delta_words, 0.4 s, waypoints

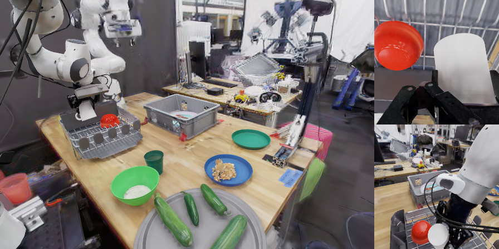R -527 319 901, -28 92 27, -71 -1 -71, 68. Camera 502, -2 43 90, 100 5 0

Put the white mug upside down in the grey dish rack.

R left 24 down 24 away 19 tipaway 15 cw 5 tipleft 13 close 40
